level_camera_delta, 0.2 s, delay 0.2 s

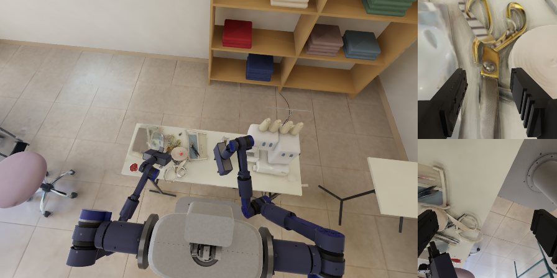R 70 1071 370, -19 98 2, 23 7 -97, 67. L -267 1245 518, 21 75 62, 95 -2 -31, 31. Camera 1312, 2 90 44, 100 -2 0

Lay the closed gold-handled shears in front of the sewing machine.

R500500500500500500499 L503507507506503498500
